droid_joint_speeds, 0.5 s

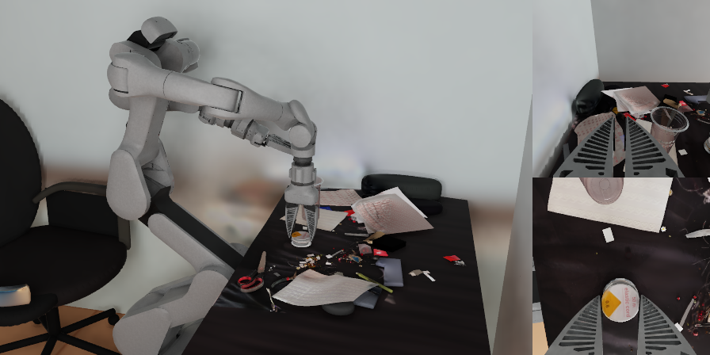R joints 15 -10 -108 -82 45 -65 40, 475 9 33, 0 0 -100, 100 0 0, 61. L joints 141 -4 -11 -163 -9 26 1, 353 309 208, 91 12 -40, 13 -99 0, 17. Camera 967 -1665 860, -32 88 -34, 94 34 0

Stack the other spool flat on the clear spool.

[0.00, 0.00, 0.00, 0.01, 0.00, 0.00, 0.00, 0.35, 0.00, 0.00, 0.00, 0.00, 0.00, 0.00, 0.00, 0.85]
